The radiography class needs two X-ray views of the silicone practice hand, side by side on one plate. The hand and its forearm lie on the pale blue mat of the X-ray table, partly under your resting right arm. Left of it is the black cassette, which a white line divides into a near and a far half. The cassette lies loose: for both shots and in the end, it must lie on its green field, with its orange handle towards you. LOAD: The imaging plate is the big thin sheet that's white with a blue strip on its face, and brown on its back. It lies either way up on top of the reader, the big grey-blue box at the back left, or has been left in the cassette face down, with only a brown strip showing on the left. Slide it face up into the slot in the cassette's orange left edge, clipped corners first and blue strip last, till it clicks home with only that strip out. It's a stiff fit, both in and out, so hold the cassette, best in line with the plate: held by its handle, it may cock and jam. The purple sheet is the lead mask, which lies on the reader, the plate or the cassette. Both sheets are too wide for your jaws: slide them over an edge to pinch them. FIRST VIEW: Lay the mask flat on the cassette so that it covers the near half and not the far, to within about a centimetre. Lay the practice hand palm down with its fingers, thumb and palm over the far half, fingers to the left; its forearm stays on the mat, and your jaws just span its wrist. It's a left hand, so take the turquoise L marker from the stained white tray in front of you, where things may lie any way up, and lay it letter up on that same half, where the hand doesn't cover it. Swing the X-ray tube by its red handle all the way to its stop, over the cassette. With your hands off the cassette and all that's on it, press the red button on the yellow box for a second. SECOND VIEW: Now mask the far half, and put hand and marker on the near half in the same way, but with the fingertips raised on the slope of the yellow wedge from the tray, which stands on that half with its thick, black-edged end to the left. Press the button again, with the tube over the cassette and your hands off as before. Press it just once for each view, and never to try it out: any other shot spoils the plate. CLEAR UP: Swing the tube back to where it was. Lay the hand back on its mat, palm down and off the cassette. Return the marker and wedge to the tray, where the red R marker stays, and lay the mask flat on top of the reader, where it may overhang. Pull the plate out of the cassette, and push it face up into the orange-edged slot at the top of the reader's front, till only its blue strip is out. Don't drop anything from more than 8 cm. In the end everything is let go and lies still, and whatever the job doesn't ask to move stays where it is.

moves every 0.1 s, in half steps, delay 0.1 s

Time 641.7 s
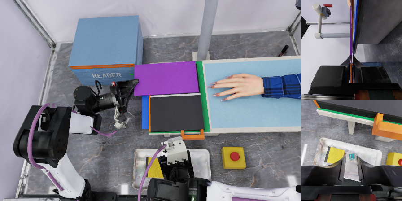C563 R501688288483561578598500522036 L470666353596500528500600501004

hold
hold
hold
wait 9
R492472507498496501464 L500490497497500500496
R486444512496492501464 L500478494493500501496
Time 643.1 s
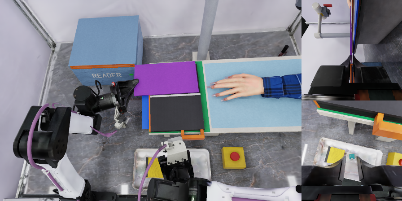C563 R501688288483561577598500522026 L470666353596500528500600500004

R479420515494488502475 L502466493493502501496
R471380530491484502500 L503446492494502500496
R472358538490480501500 L503426492
R487358553487476490500 L505402493507502499496
R504370560483472483500 L506382492516502500496
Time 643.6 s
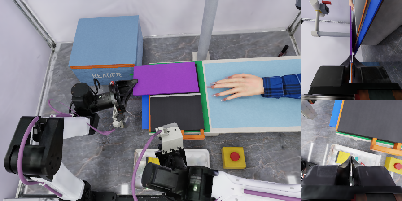C563 R494669295475563573596508526000 L470661351596504529499599490004

R523404564481470474500 L485390510520498499496
R535432562477470470500 L462406530523494499496
R537460558476468466500 L443428544523490499496
R538484557473468465500 L424444552520486499496
R540494558473468468500 L418448555523486499496
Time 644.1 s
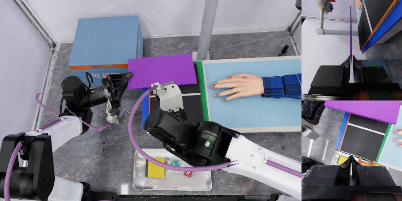C563 R498653311475572564594502534000 L463651353594504534500600490004

R542494559472468474500 L416454556521488500496
R530494538479472481500 L441460542521494500496
R528496539480470486500 L440458541523494502496
R531502542481470487500 L437456541523494502496
R532500559480470489500 L422454551524492503496
